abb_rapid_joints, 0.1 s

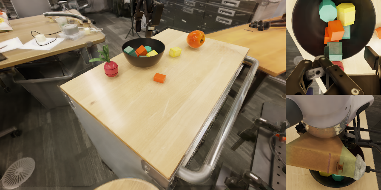R joints -16 24 16 -94 2 120 -76, 678 5 129, 6 14 -99, -96 28 -2, 63. Camera 359 392 313, 46 -54 -70, -78 -63 -2
MoveAbsJ [-16.0,24.1,16.1,-93.9,2.0,119.8,-76.2], vmax, fine, tool0;
g_MoveTo 62.6;

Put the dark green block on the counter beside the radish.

MoveAbsJ [-13.9,29.9,15.9,-85.4,1.0,115.5,-73.2], vmax, fine, tool0;
g_MoveTo 62.3;
